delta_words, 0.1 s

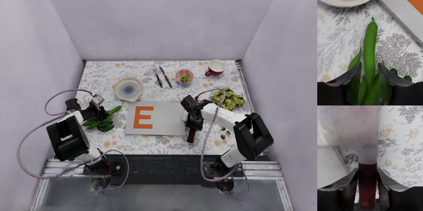R 178 896 407, 11 96 25, 95 -4 -30, 31. L -321 880 503, 58 51 63, 74 -2 -67, 29. Camera 934, -1 85 53, 100 2 0

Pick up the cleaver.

R left 37 up 12 away 26 tipaway 1 cw 13 tipleft 1 close 31 L close 1
